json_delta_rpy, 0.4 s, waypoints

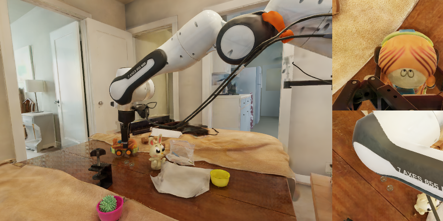R 813 60 54, 15 -6 -99, -68 72 -15, 74. Camera 194 547 294, 61 -78 -12, -79 -61 -3

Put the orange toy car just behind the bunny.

{"arm": {"position": {"x": -57.2, "y": 0.9, "z": 22.7}, "rotation": {"roll": 0.8, "pitch": 1.9, "yaw": -21.9}, "grip": 0.38}}
